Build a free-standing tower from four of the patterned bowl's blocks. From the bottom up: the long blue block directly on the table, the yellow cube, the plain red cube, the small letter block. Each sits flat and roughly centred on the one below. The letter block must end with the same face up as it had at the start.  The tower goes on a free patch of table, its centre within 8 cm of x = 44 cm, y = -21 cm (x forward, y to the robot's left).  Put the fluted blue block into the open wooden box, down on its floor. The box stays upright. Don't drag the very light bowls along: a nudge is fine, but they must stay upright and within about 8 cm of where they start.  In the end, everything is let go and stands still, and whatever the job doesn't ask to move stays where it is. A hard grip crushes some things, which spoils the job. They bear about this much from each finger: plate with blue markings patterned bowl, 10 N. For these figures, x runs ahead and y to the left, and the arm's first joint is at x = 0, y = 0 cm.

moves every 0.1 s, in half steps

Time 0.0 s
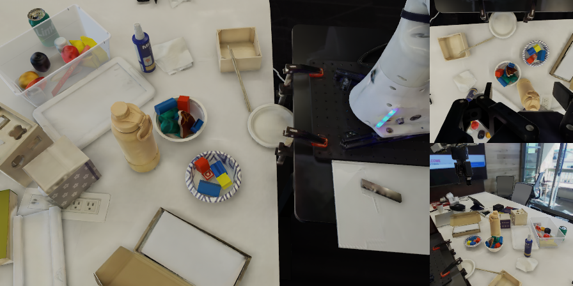C563 R509600379502600502491502400088e627519370

R495516483502496500486
R490534463502492498486
R481564430503480495489
R473590405505472493500
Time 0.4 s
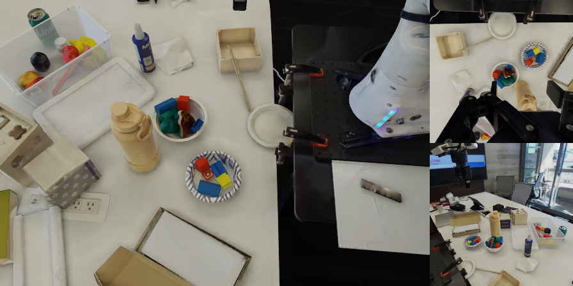C563 R509605374503600504497504400073e625518370

R467614388507462491500
R463628380508454489500
R463636380508448487500
R462640386510442484500
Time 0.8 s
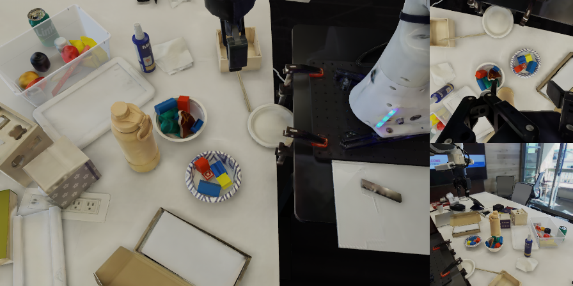C563 R505622356507599510519508402073e612515370

R460644395512436484500
R459646401513432482500
R455648404513430482500
R451650404513430480500
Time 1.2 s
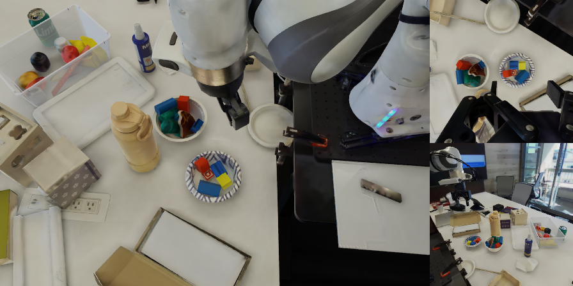C563 R503643342510597520551512415073e591515366

R450656409511430480500
R450662411511430480500
R451670418511432480500
R454676426509436480500
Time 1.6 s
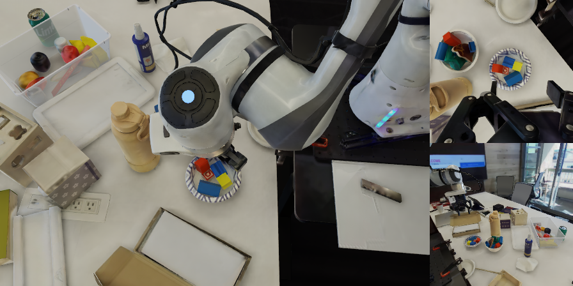C563 R500663332510595530575513435073e569520361

R456682440509440482500
R458686452507442483500
R462680474508450487500
R466674489506456489500
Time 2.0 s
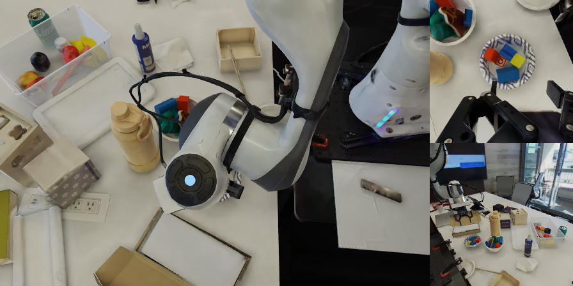C563 R497691325508592538593507463073e546537352

R468642503505468491500
R471612510503476495500
R471566507502484498500
R472532500500490502500
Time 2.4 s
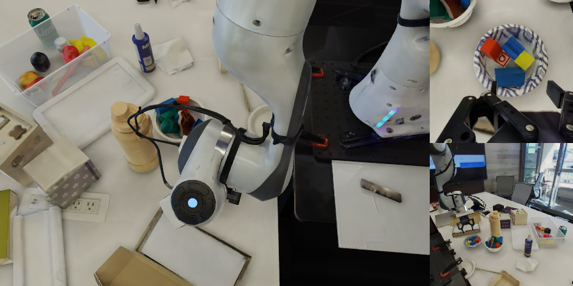C563 R497707327508591541596504473073e536548348

R473510496500492502500
R475500494499494504500
R479498495500494502500
R481500497
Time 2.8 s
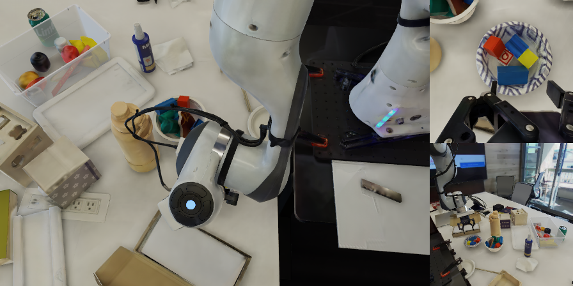C563 R495708327507591541597504475073e536549348

R486500498
R492502499
R496502499
hold
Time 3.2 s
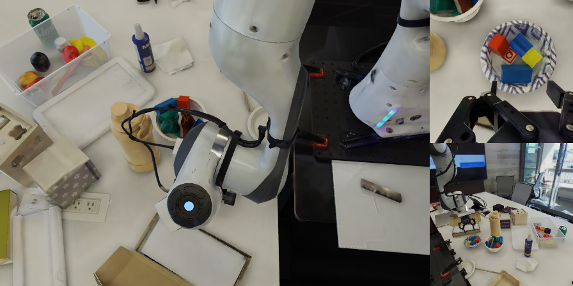C563 R494708327506591541597505476073e536549347

hold
hold
hold
hold
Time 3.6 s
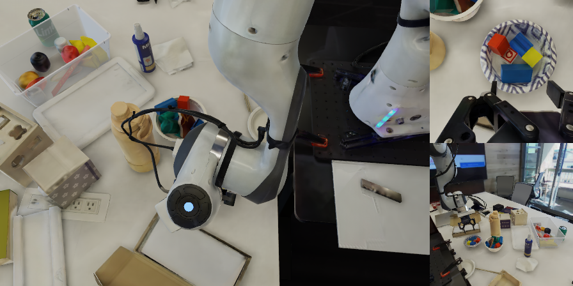C563 R494708327506591541597505476073e535550347

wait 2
R506522515
R510540525502502500500
R513552530
R512556526
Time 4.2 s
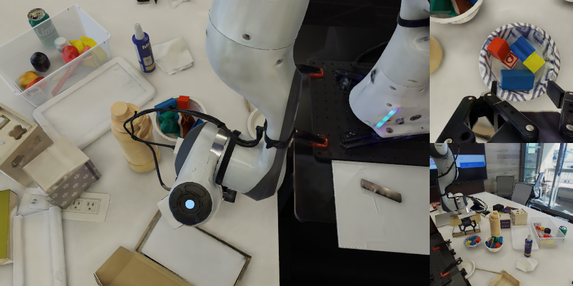C563 R495712330507590542597504477074e534552347

R509550519
R504540512500506502500
R501532506501506504500
R498526502499504504500
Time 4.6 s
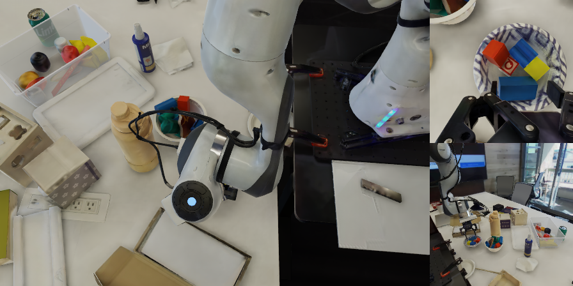C563 R496718333508590543597503477074e531556346

R498522502499504504500
R500522502
R501520504499504504500
R500520502499504504500
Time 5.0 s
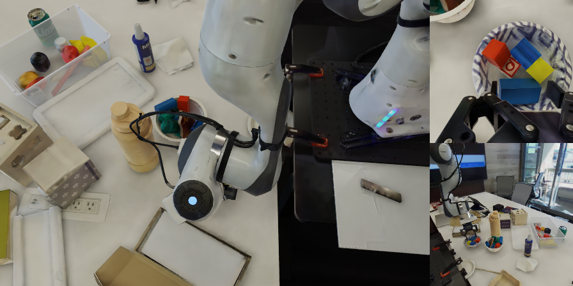C563 R496721334507590542597503477074e530558346

R500514500499504504500
R502508498501504504500
R499504496501504504500
R499502494501504504500
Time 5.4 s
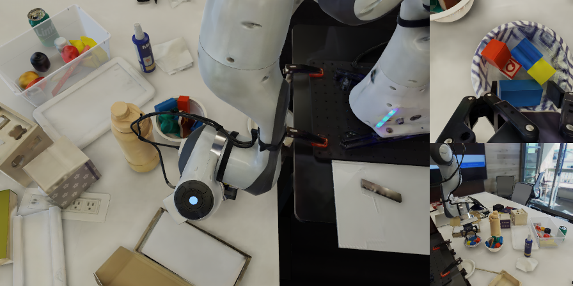C563 R496722335507590542597503477074e530559346

R499502496499504504500
R501502496501504504500
hold
hold
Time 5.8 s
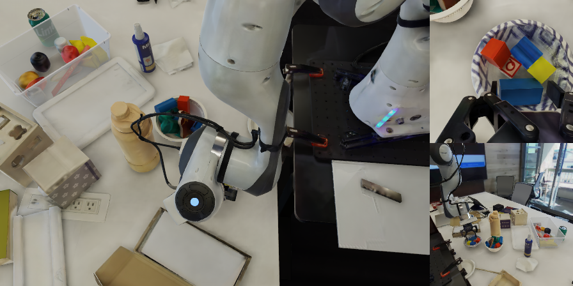C563 R496722334507590543597505476074e530559345

hold
hold
hold
hold
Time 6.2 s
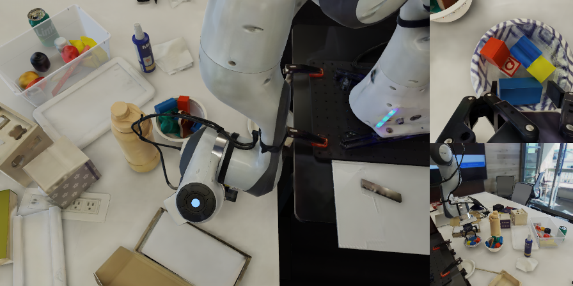C563 R496723334506590543597505475074e530559345

R500500502498500500460
R500498502498500500460
R502498502500500500460
R502498502500500498460
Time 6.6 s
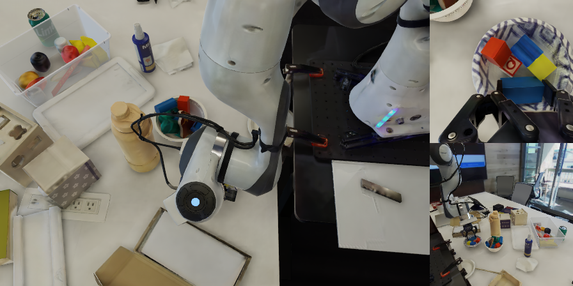C563 R495723334506590542597505475059e530559345

R502498502500500498460
R502496502500500498460
R502480500500500498460
R500462500
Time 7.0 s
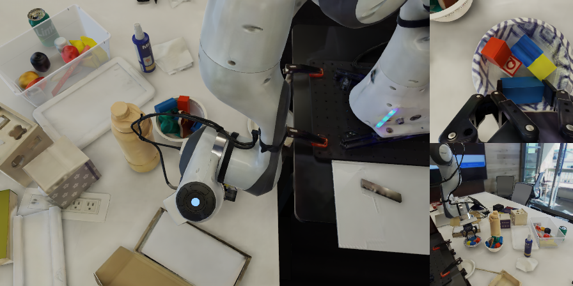C563 R495723334506590542597505475059e530559345

R494420501498504500490
R488378504496508501490
R489346536492516503490
R493328572488522504490
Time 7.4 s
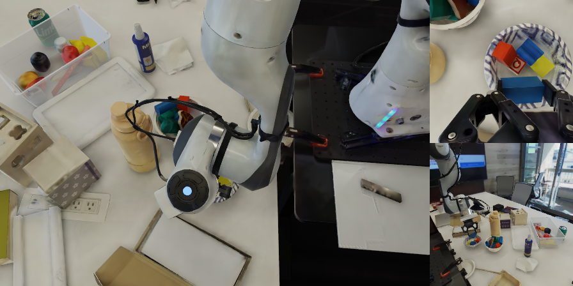C563 R491712334505592539595508470059e534551350

R500344619484528504490
R509366650481532505490
R515404666475536508490
R518432669473538510490
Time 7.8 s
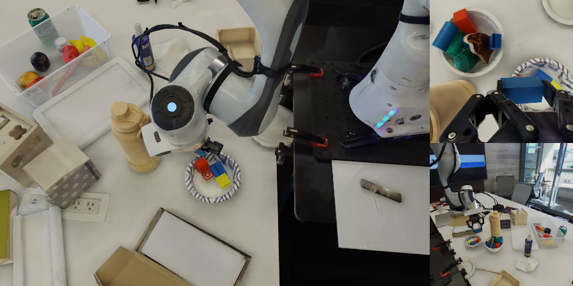C563 R487695355506595530588509453059e543537365

R520458669472542512490
R517474665470542515490
R513488662470544517490
R508500661470542517490
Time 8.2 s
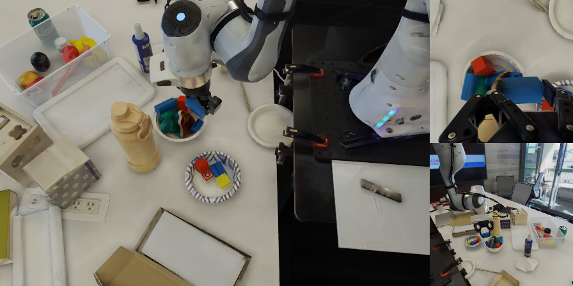C563 R488693382504599515574507433059e547533380

R506514659472542516490
R502526656474540516490
R498550646474538514490
R493570637474536514490
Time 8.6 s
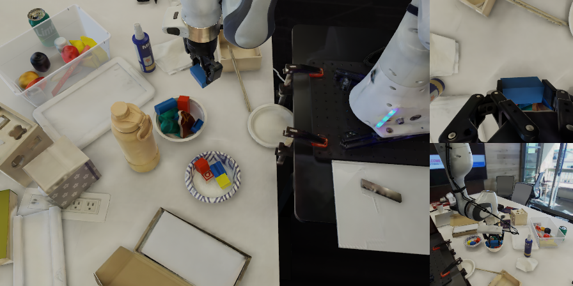C563 R490696408498600503556503417059e550536397

R484592618476530514490
R477610601478526514490
R473608563481518511490
R471600533485512508490
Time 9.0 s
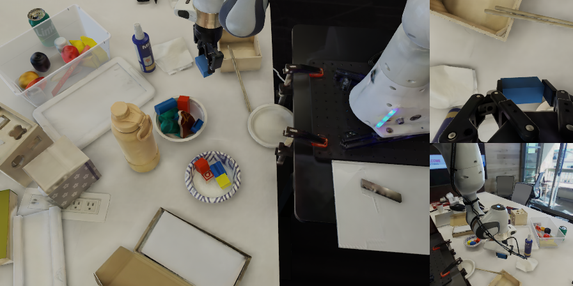C563 R492707423494600496545499411059e549545413

R469568507491506505490
R469538497495502505490
R471514494
R475502498
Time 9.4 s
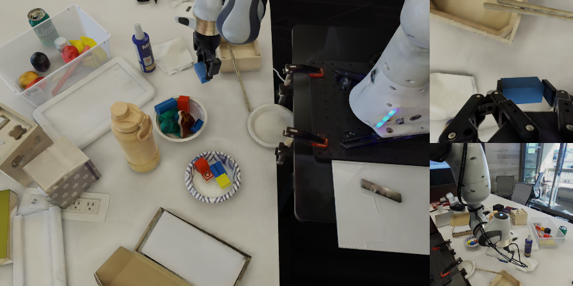C563 R490716424492599492542496409059e546554418

R482498499
R484498498
R488500498
R494500499
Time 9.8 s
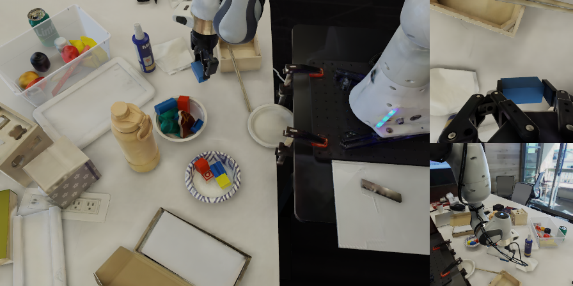C563 R488715424491599492542497409059e546554418

hold
hold
hold
hold
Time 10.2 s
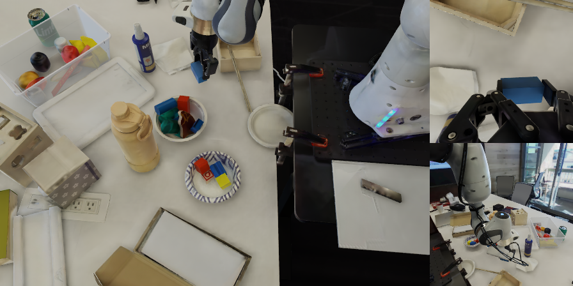C563 R488716424491599492542496409059e546554418

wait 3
R500516500
R500530500498500500490
R500540500
R500538502
R499536504
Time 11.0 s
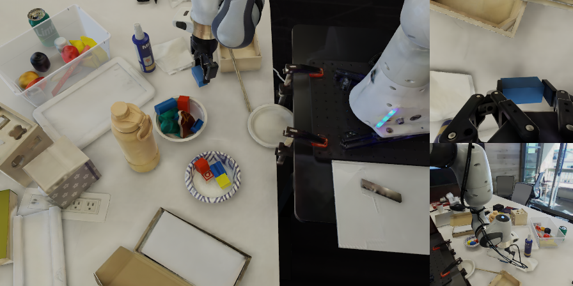C563 R488720423491599490542495410059e545558420

R497530509
R497526509
R497524509
R497522507
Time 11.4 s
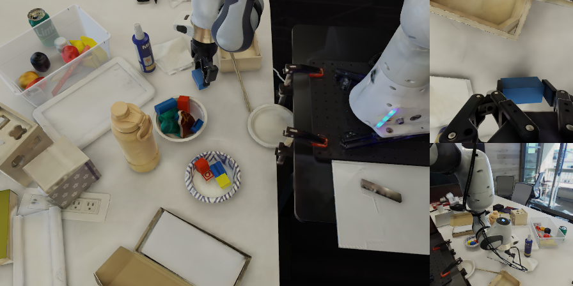C563 R488724423491599490542494409059e543561421

R499522506
R499518506
R499514506
R497508507
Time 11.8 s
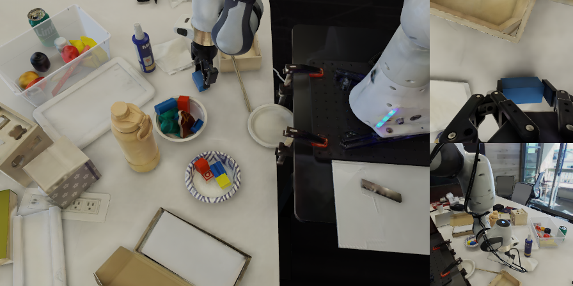C563 R488726423491599489542494409059e543563421

R497504509
R499502508
R499502508
R501502504
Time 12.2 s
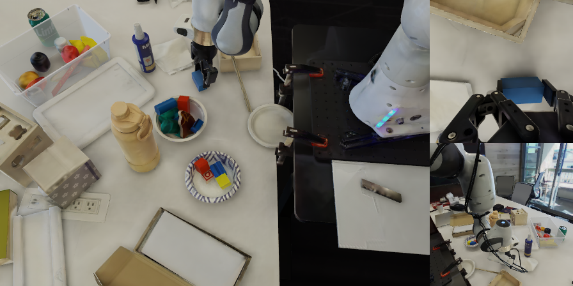C563 R488726424491599490542495409059e542563421

hold
hold
hold
hold
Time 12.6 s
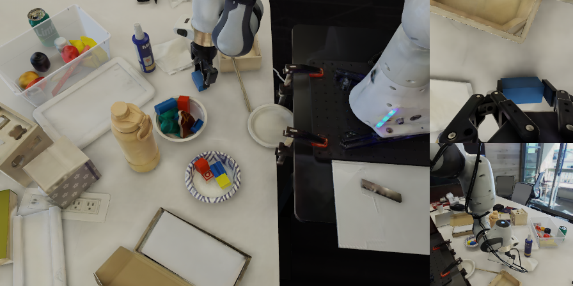C563 R488727424490599491543496410059e542563421

hold
R502498500498500500515
R502498500498500500515
R502498500498500500515
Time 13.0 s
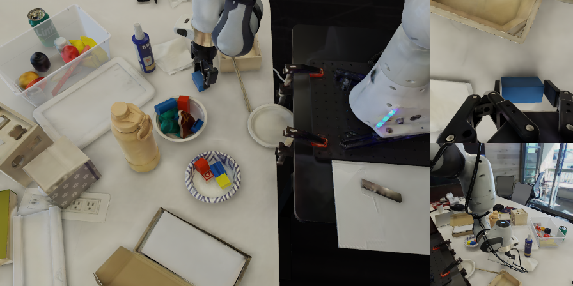C563 R488727424490599491543496410070e542563421

R502496500498500500508
R502470502
R502444500
R507400481502512498500
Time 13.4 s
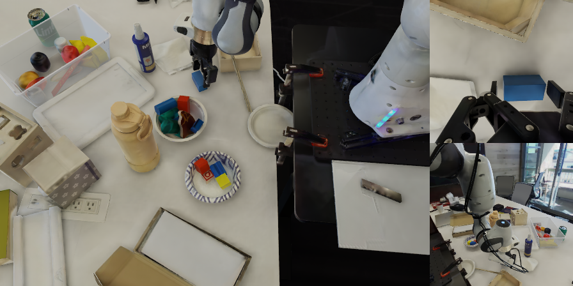C563 R487725425489599491542496409074e543561420

R516358461503524493500
R530352406506546485500
R541360360509562478500
R547390321510578472500
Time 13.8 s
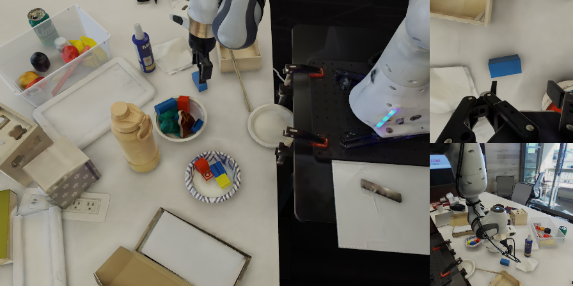C563 R487709415491599495522497403074e544548408

R551416304514586472500
R552440308516592471500
R552458322516596473500
R549472333516598473500
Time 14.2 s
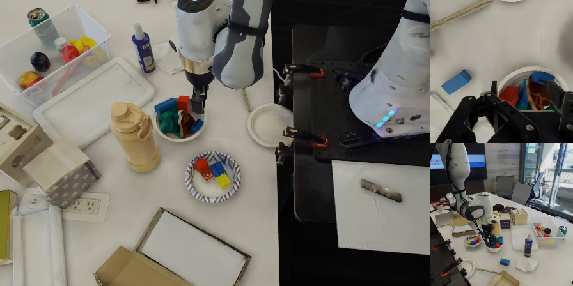C563 R490703388502600502485502401074e540539379

R546482339514600474500
R544494337514600474500
R537502332514598476500
R529514336513588478500
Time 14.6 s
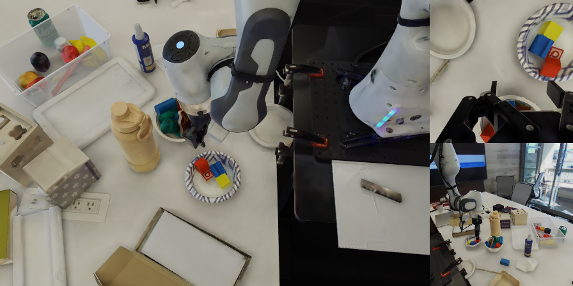C563 R497702358516599505438514422074e543538357

R528526338513578478500
R525540375509558482500
R522548406508544485500
R516538445504528487500
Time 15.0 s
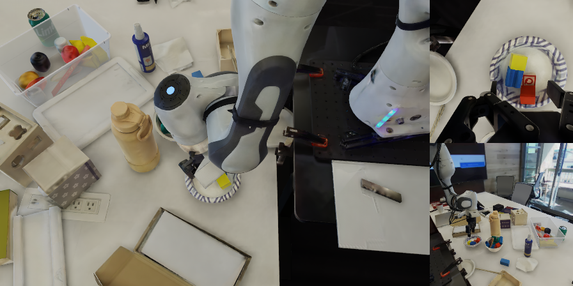C563 R500706340522597504421520442074e543542346

R512526474502520490500
R508512487501514492500
R508502489499510492500
R508496489499508492500
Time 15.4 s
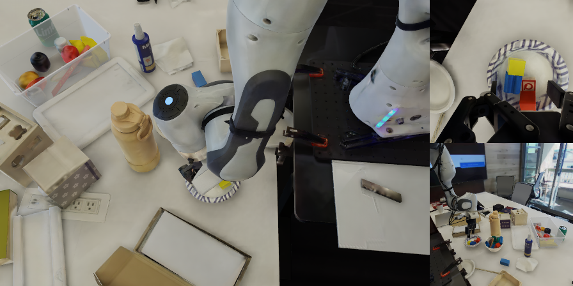C563 R500709339524597504419522445074e541544344

R508496489499508492500
R507496491499506494500
R505498493
R505500495
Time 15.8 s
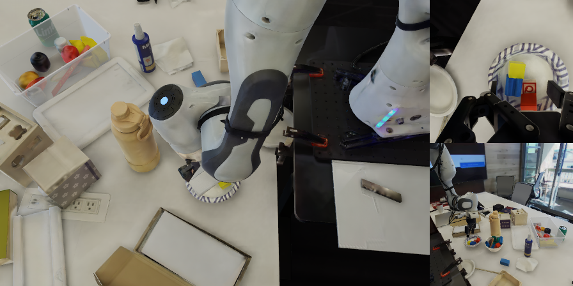C563 R501708338526596503418524448074e541544344

R504500497
hold
hold
hold
R506524499501504506474
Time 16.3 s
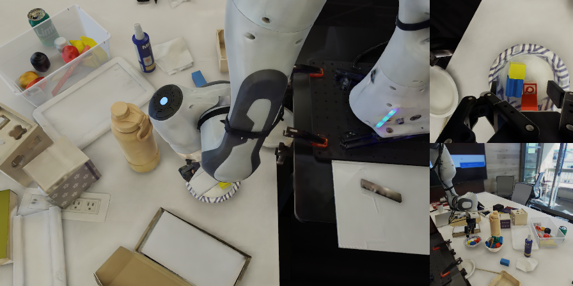C563 R501708337527596503418524448072e541545344

R510544498502506510474
R510554500502506512478
R511558506502504512487
R511554508503502508500
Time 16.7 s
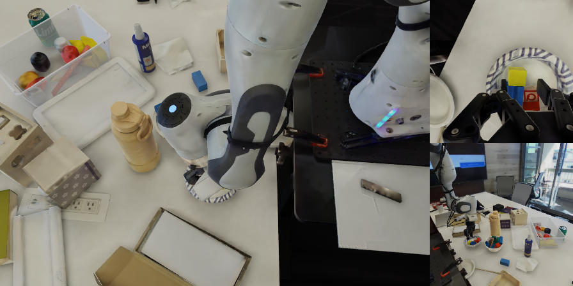C563 R503715336525597503416523451048e539548342

R507544509501500508500
R501534508501500506500
R497528505499500506500
R493526505499500506500
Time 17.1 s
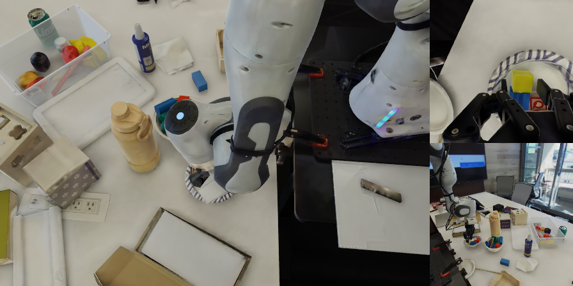C563 R505720337524597504416523451048e537552341

R492524503499500506500
R492526503499500506500
R492524503499500506500
R490520503499500506500
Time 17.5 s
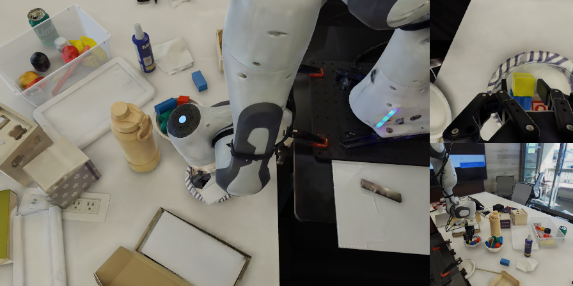C563 R506722337524597504416523451048e536554340

R488514504497500507500
R488510504497500507500
R488506504497500507500
R488504504
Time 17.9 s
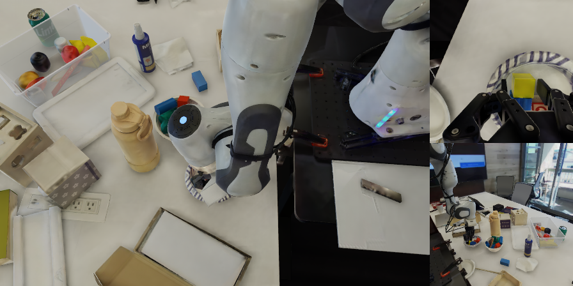C563 R506723337524597504415523452048e535555341

R488504504
R493504505
R497504505
R501502504
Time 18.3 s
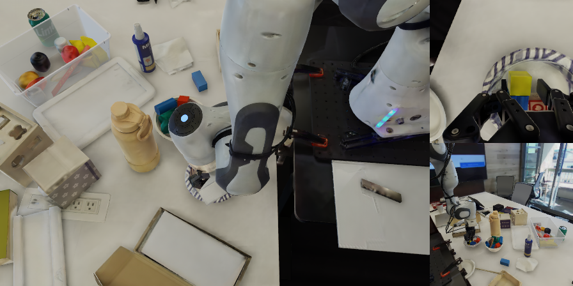C563 R504724337522598503415520452048e534555342

hold
hold
hold
hold
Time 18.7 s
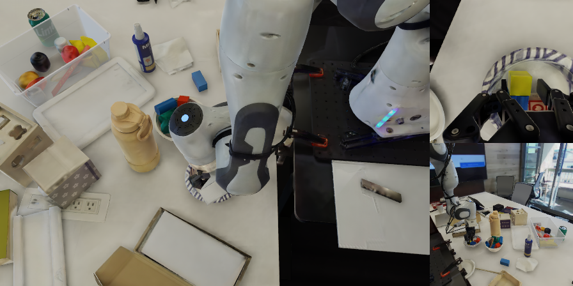C563 R504724337521598503415520451048e534555342

hold
hold
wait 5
R500496500500500500460
R500496500500500500460
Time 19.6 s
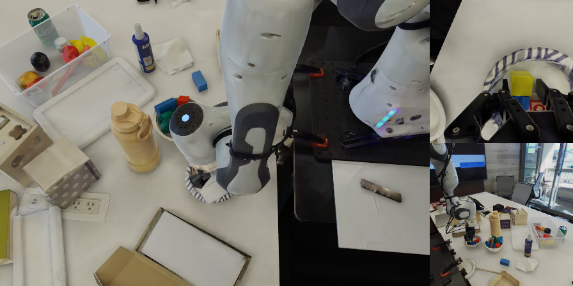C563 R504724338522598503415520451040e534555342

R500496500500500500460
R500496498500500500465
R500494498500500500471
R500494498500500500471
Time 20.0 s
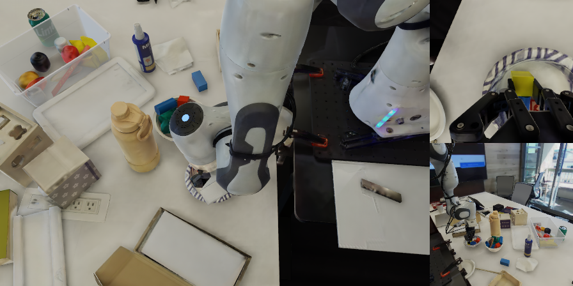C563 R504724338521598503415520451029e534555342

R499476494500500500471
R500458490
R500416486
R500378484
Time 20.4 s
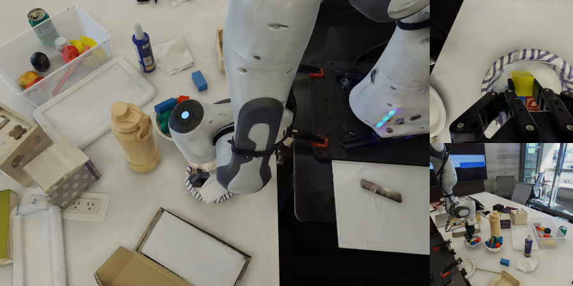C563 R503719336520598502415518450029e537551343

R494358527500502500490
R489350571500504502490
R485374626499506504490
R484402662498504502490
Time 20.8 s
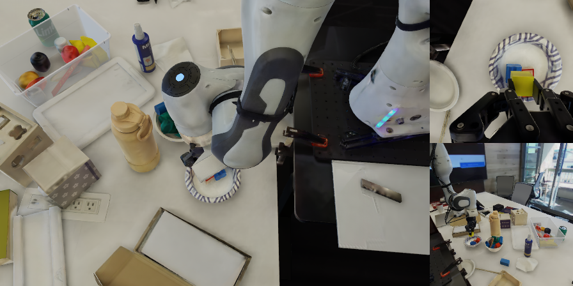C563 R498700344516599501414514452029e546537349

R485434680496504503490
R482458687496504503490
R480478685495502505490
R473492682495502507490
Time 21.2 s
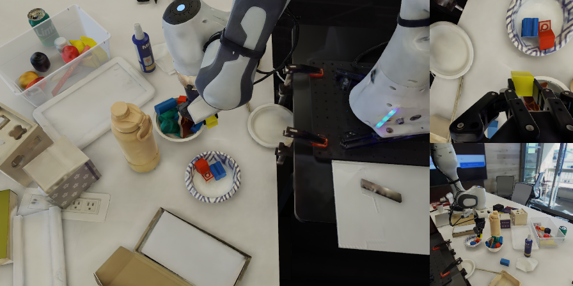C563 R495694372512599498412510454029e548532362

R469504679495502509490
R462514678496502511490
R456526673496502511490
R449540672496502511490
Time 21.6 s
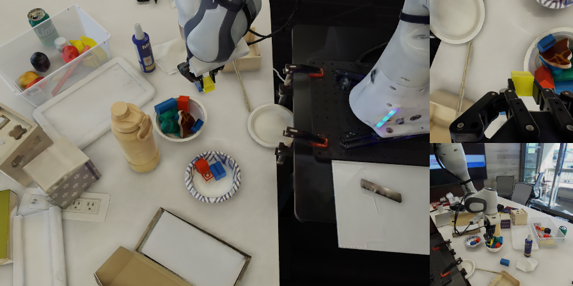C563 R493693399507600495411504455029e547533376

R448562662497502509490
R447580654497502507490
R453590616
R458596581
